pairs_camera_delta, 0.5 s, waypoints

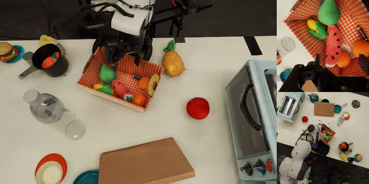R -41 -82 572, -19 62 76, 84 -29 45, 77. Camera 631, -2 -45 -89

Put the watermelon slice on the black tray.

position x=+4 y=+14 z=+12 rotation rx=-2.3 ry=-0.2 rz=+0.6 grip=+1
